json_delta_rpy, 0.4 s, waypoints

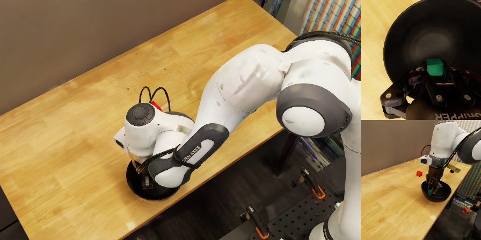R 444 344 34, 1 0 -100, -90 43 0, 32. Camera -84 556 1181, 48 -29 -83, -52 -86 0

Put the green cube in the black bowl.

{"arm": {"position": {"x": 0.2, "y": -1.1, "z": -1.3}, "rotation": {"roll": -0.2, "pitch": 0.5, "yaw": -0.1}, "grip": 0.00}}
